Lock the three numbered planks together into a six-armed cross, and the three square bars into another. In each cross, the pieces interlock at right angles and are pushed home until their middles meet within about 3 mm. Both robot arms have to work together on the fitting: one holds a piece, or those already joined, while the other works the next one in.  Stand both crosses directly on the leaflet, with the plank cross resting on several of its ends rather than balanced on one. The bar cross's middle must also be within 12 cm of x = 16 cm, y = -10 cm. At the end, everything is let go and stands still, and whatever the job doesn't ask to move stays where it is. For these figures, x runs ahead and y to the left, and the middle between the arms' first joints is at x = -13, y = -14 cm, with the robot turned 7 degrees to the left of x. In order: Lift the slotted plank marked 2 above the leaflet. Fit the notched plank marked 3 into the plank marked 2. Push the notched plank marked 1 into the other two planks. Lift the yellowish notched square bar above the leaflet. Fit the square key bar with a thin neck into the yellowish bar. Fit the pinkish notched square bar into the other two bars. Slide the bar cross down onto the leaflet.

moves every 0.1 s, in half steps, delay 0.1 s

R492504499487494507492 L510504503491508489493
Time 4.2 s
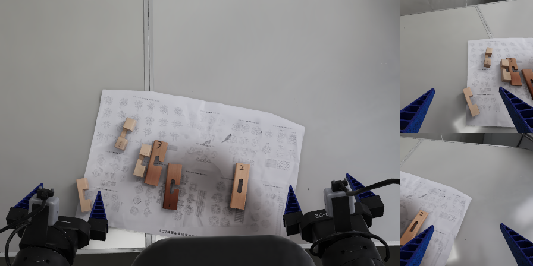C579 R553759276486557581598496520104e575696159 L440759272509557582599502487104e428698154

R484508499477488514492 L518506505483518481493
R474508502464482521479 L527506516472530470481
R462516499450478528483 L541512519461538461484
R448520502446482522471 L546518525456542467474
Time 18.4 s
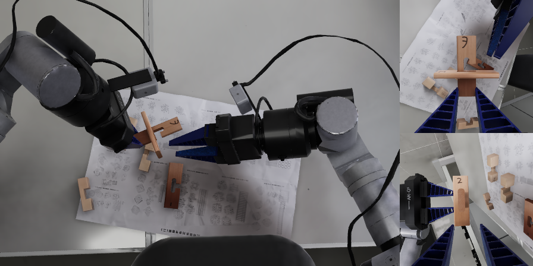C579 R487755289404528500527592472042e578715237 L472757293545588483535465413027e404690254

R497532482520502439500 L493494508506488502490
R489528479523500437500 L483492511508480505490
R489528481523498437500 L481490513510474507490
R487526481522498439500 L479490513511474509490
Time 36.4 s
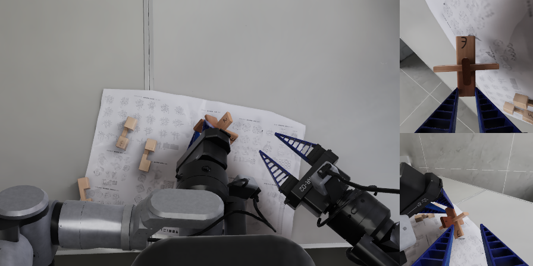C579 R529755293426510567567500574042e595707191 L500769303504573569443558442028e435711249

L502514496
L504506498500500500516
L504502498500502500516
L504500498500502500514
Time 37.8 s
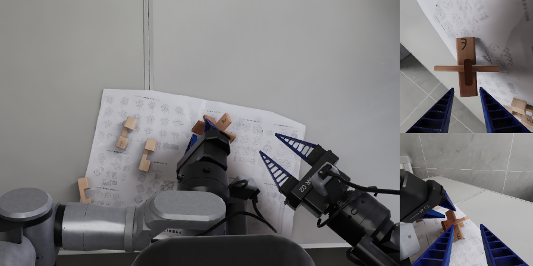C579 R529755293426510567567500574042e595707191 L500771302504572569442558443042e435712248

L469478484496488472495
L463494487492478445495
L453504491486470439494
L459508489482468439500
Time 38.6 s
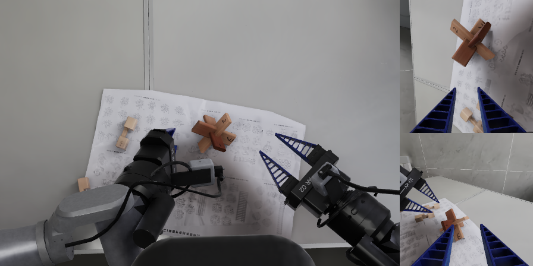C579 R529755293426510567567500574042e595707191 L486770297531575559512558420035e407710233

L462508501461452461500
L462512501456452469500
L468510506458448477500
L467512508457444485500
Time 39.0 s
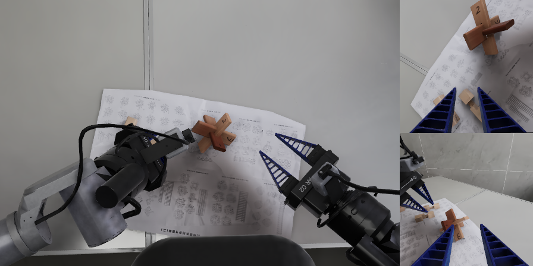C579 R529755293426510567567500574042e595707191 L479773296534583545552524418035e404709230

L481510507458442493500
L483510509460442501500
L491508507461440507500
L489508509465438512500
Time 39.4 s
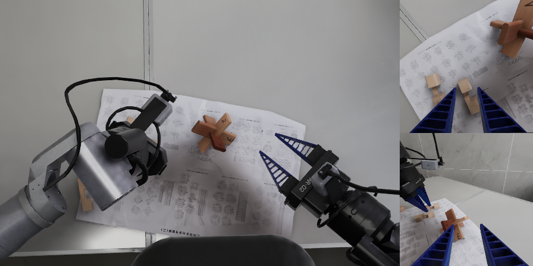C579 R529755293426510567567500574042e595707191 L475776296520594529583500444035e413712236

L495506508475452512500
L496506506481464513500
L498502506492482505500
L498500506
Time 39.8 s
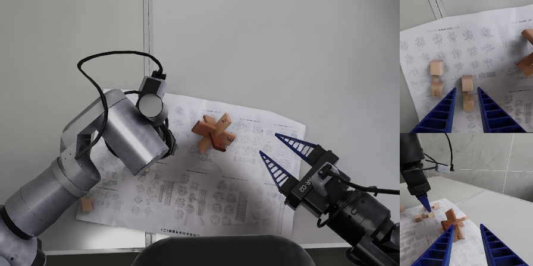C579 R529755293426510567567500574042e595707191 L474777296505598517596500473035e425713244

L496500502
hold
hold
hold
hold
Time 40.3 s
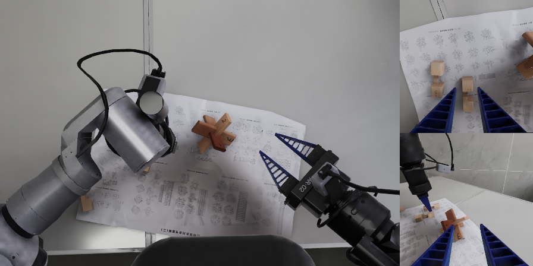C579 R529755293426510567567500574042e595707191 L474777297505598517596500474035e425713244

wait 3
L502514498
L504526496
L502532494
L504532496
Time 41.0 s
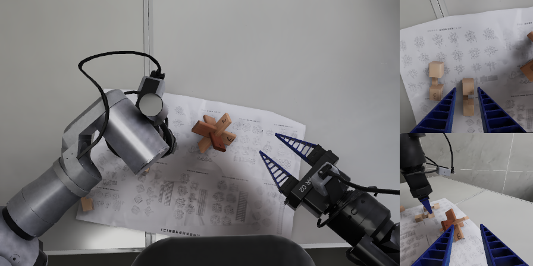C579 R529755293426510567567500574042e595707191 L474780297505598517597500474035e425713243

L502526498
L502518496e496494506
L502508498500500500465e493494508
L498502502500500502465
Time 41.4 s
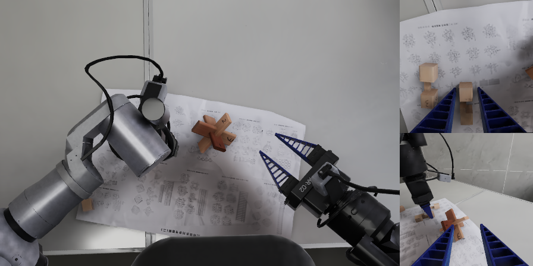C579 R529755293426510567567500574042e595707191 L475784296505598517597499474028e425713243

L500500502500500502479
L500500500500500500482
L502500498500500500482
L502500498500500500482
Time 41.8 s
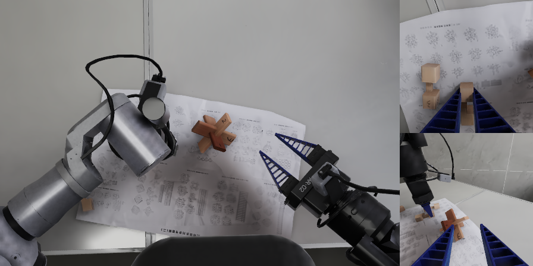C579 R529755293426510567567500574042e594707191 L474785297504599517597500475019e425713244

R476500502 L502484500
R450500504 L502466500
R409496507 L504450530502494500490
R385496510 L504444558502488500490
R373492509 L509452591502480498490
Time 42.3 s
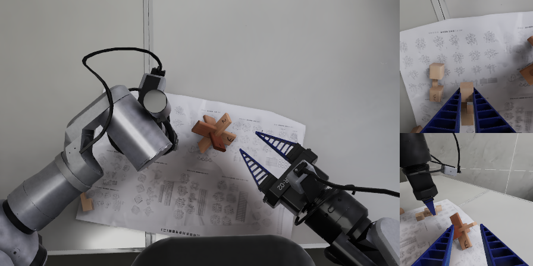C579 R517756294427511567568499573042e591711192 L475777300503599517597501477019e427710248

R375494509 L510468607500476500490e547446574
R401494507 L510474615500472500490e559434576
R425496505 L506472615500470502490
R464500503 L508468609500460500490
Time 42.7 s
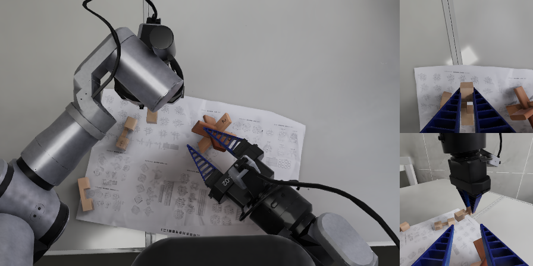C579 R495755296427510567568500574042e582717197 L477771322501598518600500495019e438699261

R486498499 L508464607500454500490
L504460562498440500490
L500454522498426502490e561428520
L497462460500436502490
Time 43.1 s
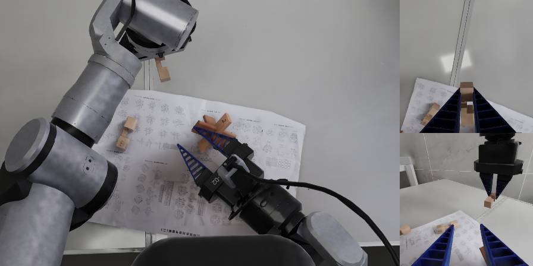C579 R492755296426510567567500574042e580718198 L479763338495598516594500533019e454684270

L493474409500446502490
L491482377502452500490e395600458
L496482365502458498490e409584453
L494488387502472498490e434556463
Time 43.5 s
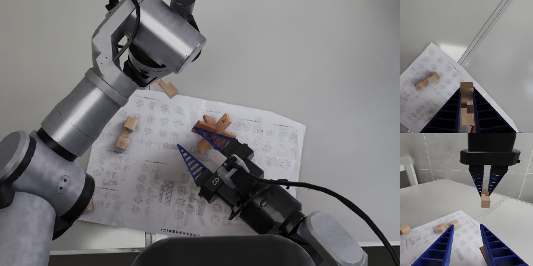C579 R492755296426510567567500574042e581718198 L478758322488598512574501567019e445692267

L499494426502486500490
L498496468500494500490
L499500492
hold
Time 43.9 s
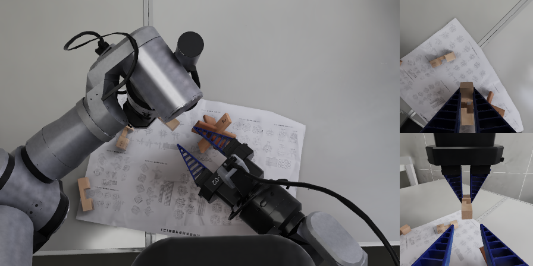C579 R492755296426510567567500574042e581718199 L477757309487598511567500574019e436698263

hold
hold
R489498509498500500493
R481494519498500500493
R476494520
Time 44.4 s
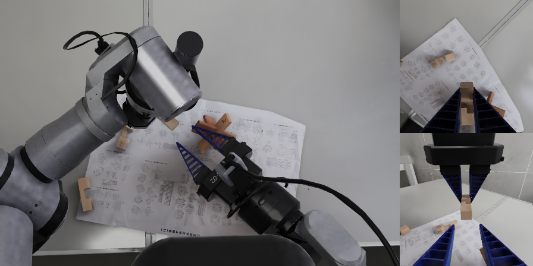C579 R490755297427511567567500574038e581718200 L477757309487598511567500574019e436698263

R481500517
R483504513
R489502507
R492502505
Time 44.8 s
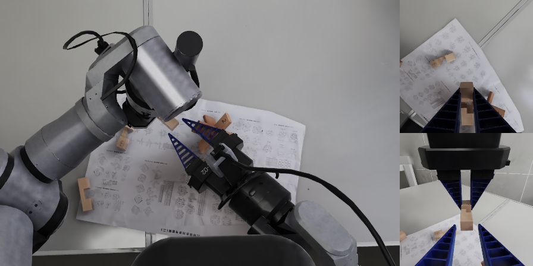C579 R487754300426511567567500574036e579720205 L477757309487598511567500574019e436698263

R491502507
R491502509
R491502507
R491502507
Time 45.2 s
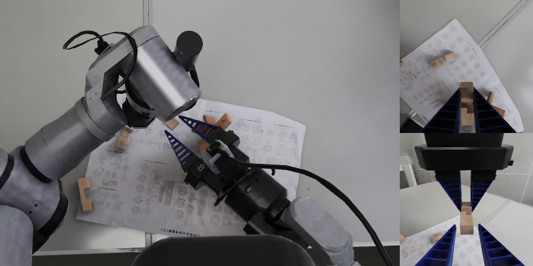C579 R485755302426511567567500574036e578720206 L477757309487599511567500574019e436698263

R491502507
R496502504500500502464
R498502500500500502464
R502502500498502500478
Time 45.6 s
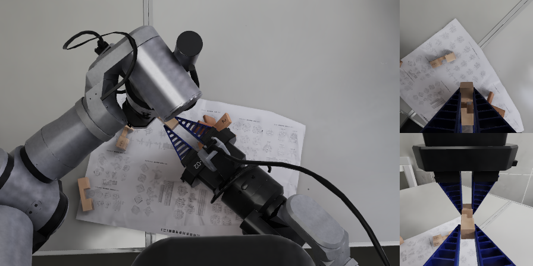C579 R484755303426510567567500574020e577721207 L477757309487599511567500574019e436698263

R500502500498502500481
R500502500500500500481
R500502500500500500481
hold
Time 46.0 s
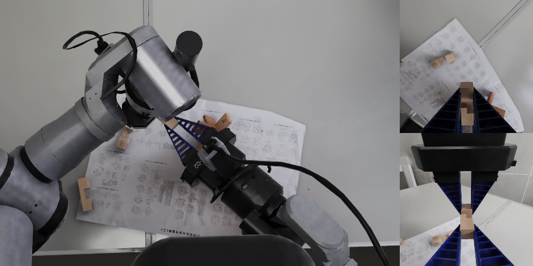C579 R484755303426510567567500574019e577721207 L477757309487599511567500574019e436698263

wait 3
L500498498500500500518
L500498498500500500518
L500500500500500500514
hold
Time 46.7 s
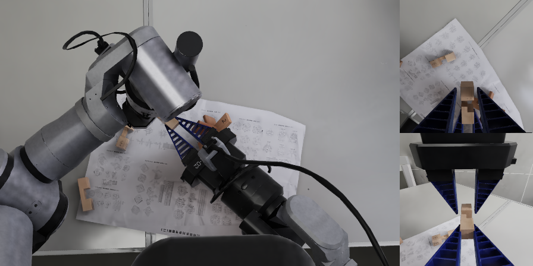C579 R484755303427511567568500574019e577721207 L477756309487598512567500574035e436698263

hold
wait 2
L502476496
L506452494
R512500499 L496474504500520500500
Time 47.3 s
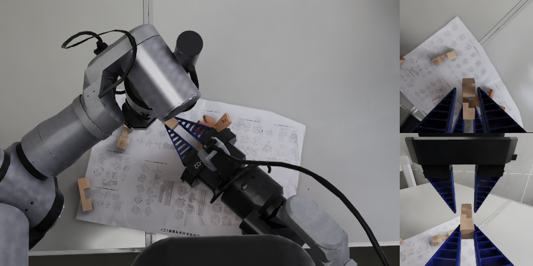C579 R484755303427511567567500574019e577721207 L478754308488599510566501575035e434695264

R522500498 L488512503496538500500
R542500499 L480530499492540499500e467476508
R552496500 L482532499490540499500e467470510
R550498504 L472536504492542503500
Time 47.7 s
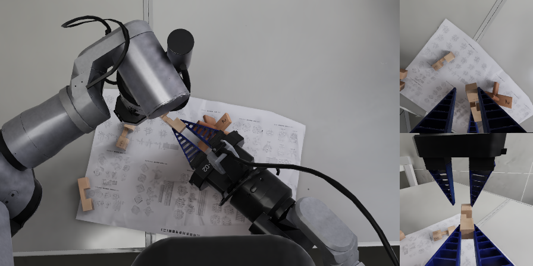C579 R489755301426510566567501575019e580719205 L477755308493599509584501555036e429690266

R540498505 L474540502492544501500
R516498499 L478538500490544497500
R508498503 L476540498490542499500
L478540500490542499500e494492504
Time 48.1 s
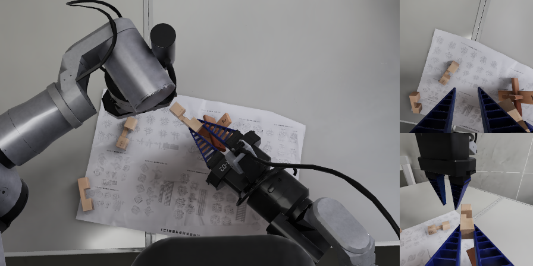C579 R495755302426511567567500574019e583718204 L472762309495600505597503524036e426688267

L478540500490544499500e498492504
L473538506492542499500
L478540500492542499500
L484534499492538499500
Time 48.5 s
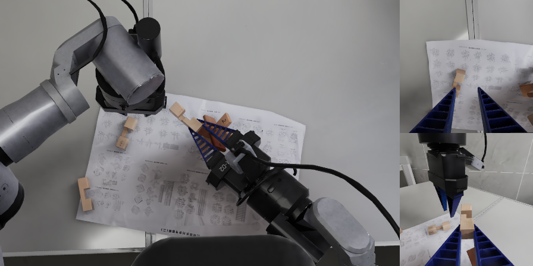C579 R495755302426511567567500574019e583718204 L468770309498600500600502491036e426688267

L488530497492532499500
L488524501494526500500
L490522501494522500500
L496512500498512500500
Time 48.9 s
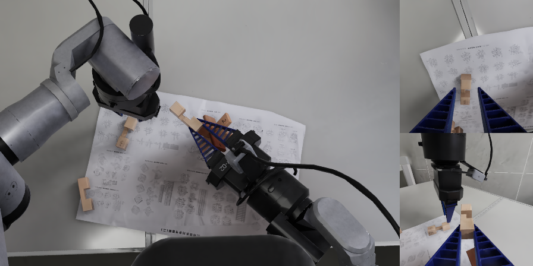C579 R495755302426510567567500574019e583718204 L465776309498600495595501468036e428689267

hold
hold
hold
hold
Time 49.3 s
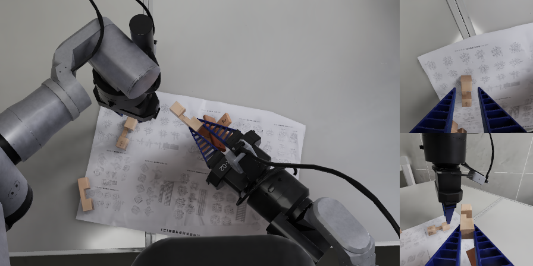C579 R495755302426510567567500574019e583718204 L465777309498600495594500465036e429689267

L498514500
L498526500
L500532496
L502532496
L502524498
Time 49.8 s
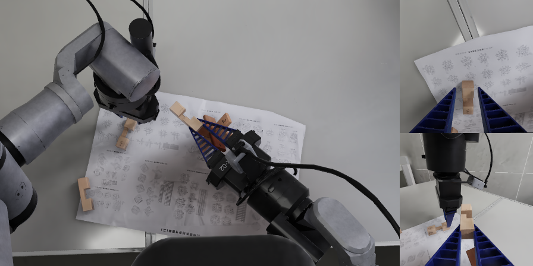C579 R495755302426511567567500574019e583718204 L464782309498600495594500465036e430691266

L502516498
L502506500500500500464
L502502498500502500464
L502500498500502498478
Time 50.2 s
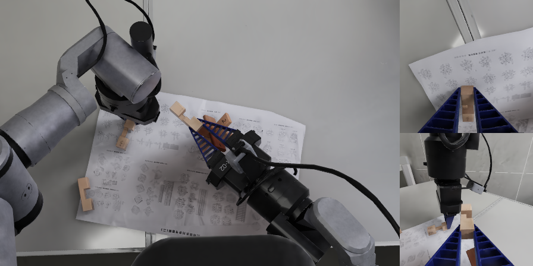C579 R495755302426511567567500574019e583718204 L464785309498600495594501465021e431692266

L502500498500502498482
L500500498500500500482
L502500498500500500482
L502484500
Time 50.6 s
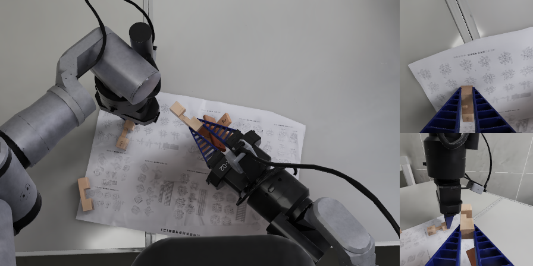C579 R495755302426511567567500574019e583718204 L464785309498600495594500465019e430692266

L500466500
L501444512517504489490
L507434521534508476490
R478502502 L511444521549512465490
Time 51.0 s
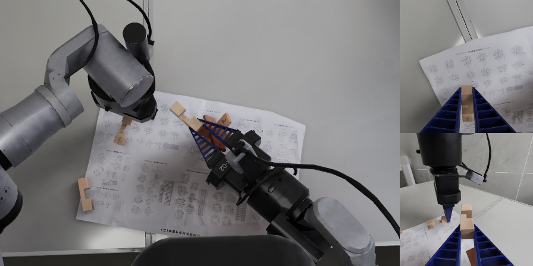C579 R495755302426511567567500574019e582718204 L464777311503600504593499463019e422690264

R456504503 L519454521557516460490
R442500502502498502490 L517458513557516460490
R444502502 L519458513559514460490e418526392
R466502502 L521458510559512460490e440536383
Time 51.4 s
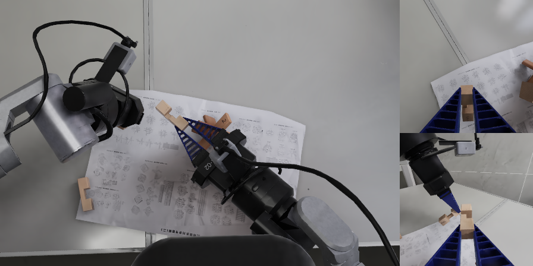C579 R487756303427510567568500574019e578720205 L467767317532585542587492452019e399690248

R486500499 L522458506559512460490
L520458505559510460490
L518462505559510460490
L520464503559508460490
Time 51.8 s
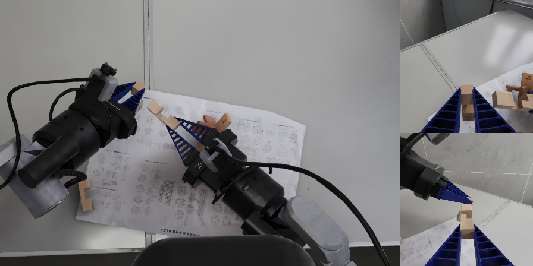C579 R485756303427510567567500574019e576721206 L472756320557545569579492439019e393700226

L518464503559504462490
L525468494550502468490
L531474484544502471490
L538488467525502484490
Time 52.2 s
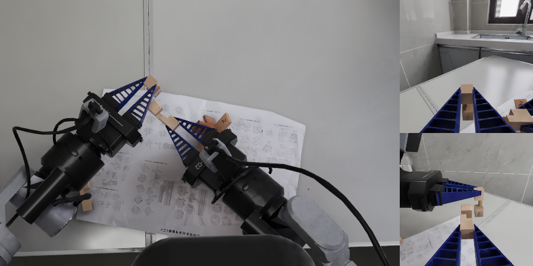C579 R484756303426510567567500574019e576721206 L479747319567497574574499433019e403713215

L541504455
L537500459
L530496468
L515498483
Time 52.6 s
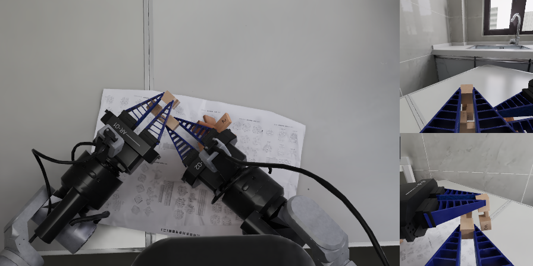C579 R484756303426510567567500574019e576721206 L486747311567489574574500433019e410718210

L506498494
hold
hold
R500500500502500500490 L499498490
R500500500504500498490 L497498482502500502490
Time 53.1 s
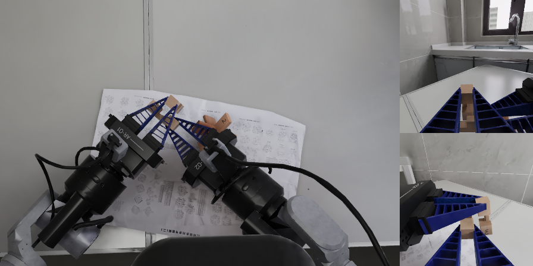C579 R484756303426509567567500574019e576721206 L488747310567489574574500433019e411718208

L497500484
L495498492
L492498495
L494502498
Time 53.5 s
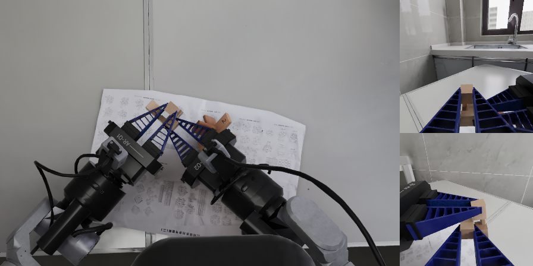C579 R484756303426509567567499574019e575721206 L487747307567489574574501433019e410718206

L496504498
L498508500
L500510500
R502500502502502498490 L500506500
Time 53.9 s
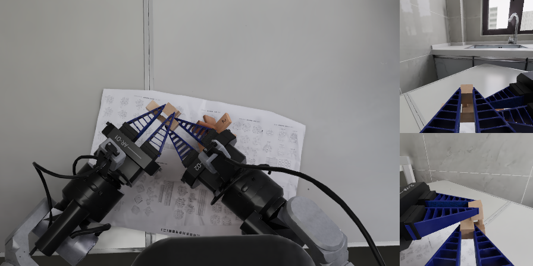C579 R484756302426509567567499574019e575721205 L486748307567489574574501433019e410718206

R500498500504500496490
R498498500509500493490 L498502498
R498498500513500489490 L498502496
R498498500511500491490 L496500494
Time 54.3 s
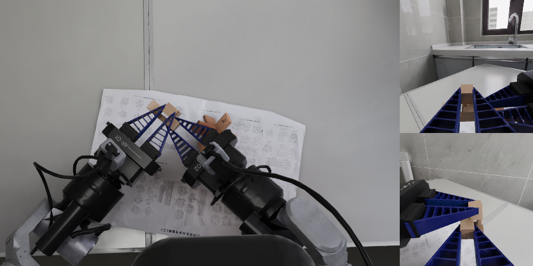C579 R485756303427510568567492574019e574721205 L486748307567489574574501433019e410718206

R500498500511500491490 L495500492
R500498500506500494490 L494500494
L496500498
hold
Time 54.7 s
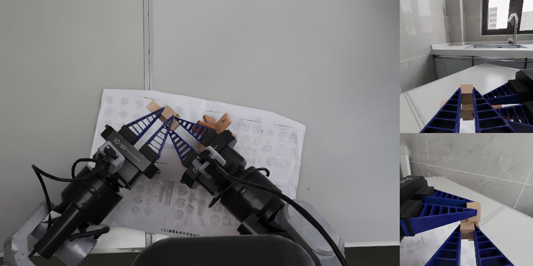C579 R484756303427509568567485573019e573722203 L486748305567489574574501433019e410717205

hold
R500498500504500498490 L496500498
R500500500506500496490 L494500494
L495502490
L495502490
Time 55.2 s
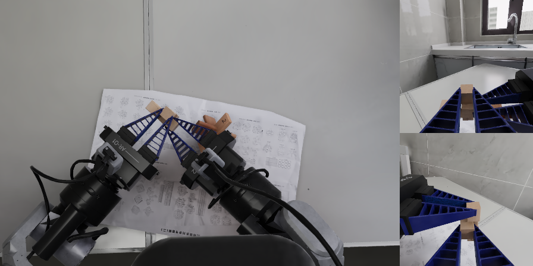C579 R484756302427509568566483573019e572722203 L485748305567489574574501433019e409717205

L497502492
L498500494
L500500494
L500500496500502500518
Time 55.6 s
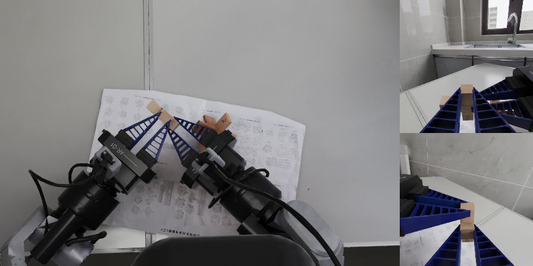C579 R484756303428509568567482573019e572722203 L485748303567489574574501433019e409717203

L500500498502502500518
L502498498500500500515
hold
hold
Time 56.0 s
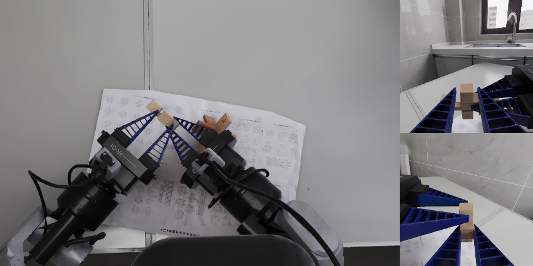C579 R484756303428508568566482573019e572722203 L484749303567490573574502433035e408717203

hold
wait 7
L485502483
L470502468
L461510461486504503500
